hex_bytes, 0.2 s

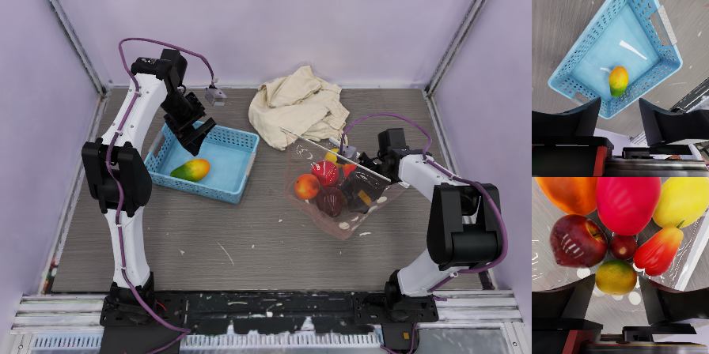R 262 898 482, -43 87 24, 56 5 83, 88. L -202 782 587, 31 95 9, 54 -10 -84, 79. Camera 943, 0 86 52, 100 0 0

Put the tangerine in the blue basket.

8008008008008008006F28008008008008008001D9
